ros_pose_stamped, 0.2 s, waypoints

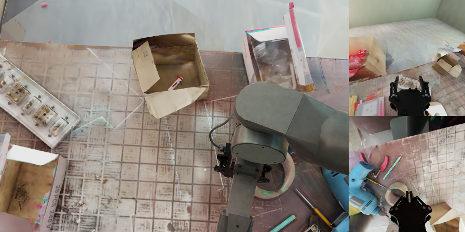R 331 -117 79, -6 -2 -100, 19 98 -3, 4. L 471 333 212, 80 -23 -56, -26 -96 2, 70. Camera 149 -22 949, 31 3 -95, 9 -100 0
right_pose: {position: {x: 0.3311, y: -0.1173, z: 0.0786}, orientation: {x: -0.094, y: -0.995, z: 0.012, w: 0.030}}
right_gripper: {position: 0.0044}
left_pose: {position: {x: 0.4713, y: 0.3326, z: 0.2125}, orientation: {x: 0.875, y: -0.112, z: 0.465, w: 0.073}}
left_gripper: {position: 0.0702}

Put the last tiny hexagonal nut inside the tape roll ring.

right_pose: {position: {x: 0.3463, y: -0.1441, z: 0.0830}, orientation: {x: -0.024, y: -0.999, z: 0.011, w: 0.037}}
right_gripper: {position: 0.0000}
